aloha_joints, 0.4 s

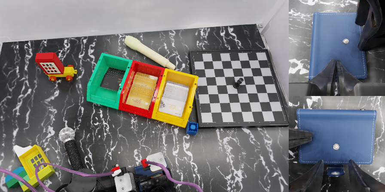R joints 74 87 45 -26 34 54, 153 -40 45, 63 14 -76, 22 -97 1, 33. L joints -45 99 13 67 33 11, 176 8 32, 18 -94 -29, -98 -19 0, 0. Camera 133 -8 753, 40 -2 -91, -7 -100 -1
[-0.791, 1.733, 0.220, 1.170, 0.574, 0.195, 0.00, 1.292, 1.513, 0.784, -0.454, 0.597, 0.942, 0.38]

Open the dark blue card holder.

[-0.792, 1.733, 0.219, 1.138, 0.563, 0.197, 0.00, 1.189, 1.580, 0.928, -0.653, 0.357, 0.913, 0.38]
